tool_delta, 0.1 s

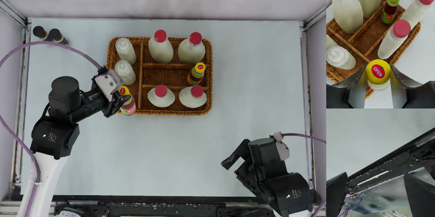R 220 787 -108, -4 99 11, 74 11 -66, 84. L -112 724 125, 72 49 49, 61 -10 -79, 31. Camera 1008, 0 99 11, 100 0 0

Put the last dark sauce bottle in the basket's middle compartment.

R500500500500500500501 L533490491505511504489
